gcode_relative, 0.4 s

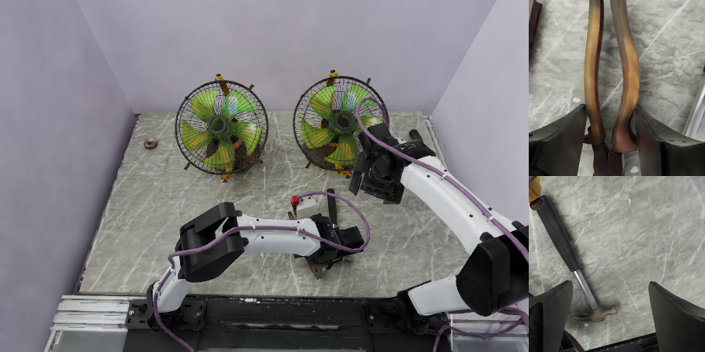R 282 -232 151, 41 -16 -90, -34 -94 1, 71. L 195 -60 42, 66 15 -74, 30 -95 7, 45. Camera -162 24 872, 57 4 -82, 2 -100 -3

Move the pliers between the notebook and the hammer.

T1 G91 G1 X0.0 Y0.0 Z0.0 A0.0 B0.0 C0.0 S71.8
T2 G91 G1 X0.2 Y0.1 Z-10.6 A0.1 B-0.1 C0.1 S0.0
